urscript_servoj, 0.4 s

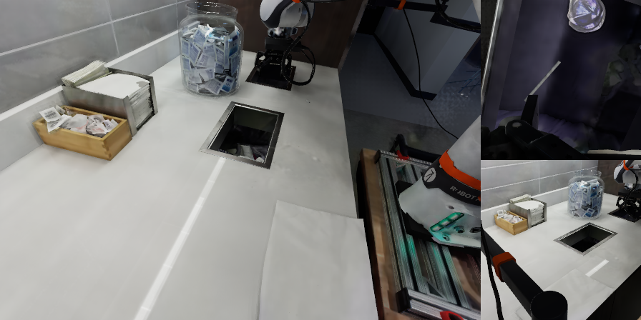R joints -33 46 -12 -83 11 129 21, 535 -490 -4, 0 -1 -100, 94 34 0, 88. Camera 380 499 396, 17 -72 -67, -94 -32 10
servoj([-0.5781, 0.8080, -0.2066, -1.4446, 0.1998, 2.2529, 0.3714])
rq_move(0)

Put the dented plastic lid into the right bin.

servoj([-0.5414, 0.5978, -0.2488, -1.5240, 0.1714, 2.1111, 0.3824])
rq_move(1)
